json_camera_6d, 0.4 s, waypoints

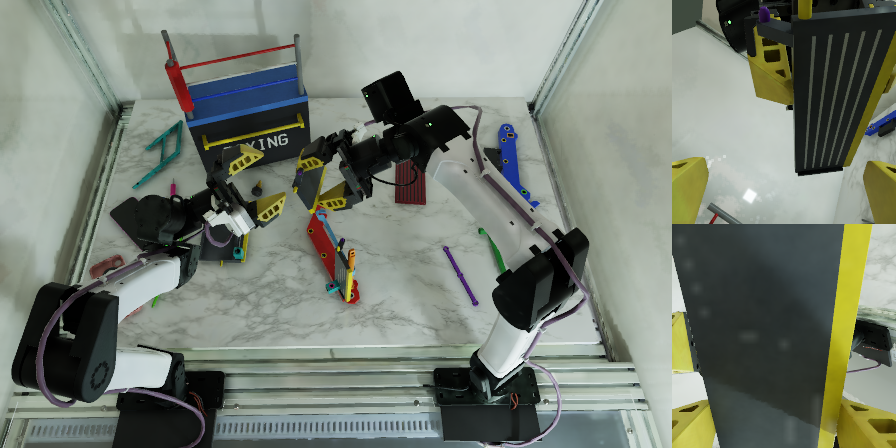R -40 -67 761, -87 35 35, 49 75 45, 58. L -112 -79 771, 90 -42 -5, 38 75 54, 79. Camera 946, 1 -50 -87
{"right": {"position": [-0.040, -0.067, 0.761], "rotation": [0.103, -0.565, 0.819, 0.490, 0.745, 0.452], "gripper": 0.058}, "left": {"position": [-0.112, -0.079, 0.771], "rotation": [0.187, 0.506, -0.842, 0.384, 0.751, 0.537], "gripper": 0.079}}

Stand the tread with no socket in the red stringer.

{"right": {"position": [-0.059, -0.081, 0.722], "rotation": [0.049, -0.553, 0.832, 0.398, 0.774, 0.491], "gripper": 0.016}, "left": {"position": [-0.112, -0.088, 0.773], "rotation": [0.194, 0.464, -0.865, 0.386, 0.774, 0.502], "gripper": 0.080}}
